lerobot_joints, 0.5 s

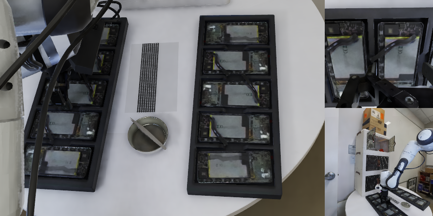R joints -2 54 15 -105 -26 154 -56, 578 151 22, -2 0 -100, -100 4 2, 82. Camera 0 -207 864, 53 14 -83, 8 -99 -12
{"j1.pos": -1.7, "j2.pos": 54.0, "j3.pos": 14.7, "j4.pos": -105.1, "j5.pos": -25.9, "j6.pos": 153.9, "j7.pos": -56.2, "grip.pos": 93}

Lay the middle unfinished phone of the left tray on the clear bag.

{"j1.pos": -0.8, "j2.pos": 54.0, "j3.pos": 13.6, "j4.pos": -105.3, "j5.pos": -26.0, "j6.pos": 155.2, "j7.pos": -56.2, "grip.pos": 92}
